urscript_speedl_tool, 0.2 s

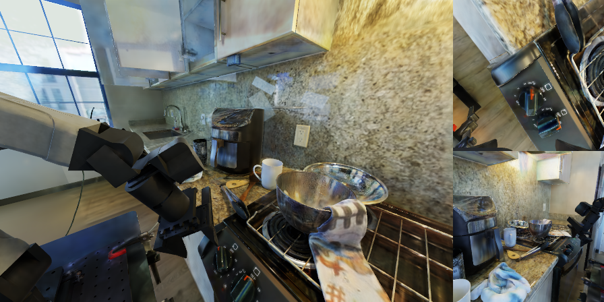R -60 295 219, 39 87 28, 91 -42 3, 74. Camera 385, 0 33 94, 100 0 0

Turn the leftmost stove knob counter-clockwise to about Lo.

speedl(in_tool([0.000, 0.004, -0.002, 0.00, 0.00, 0.00]), a=5)
rq_move(1)
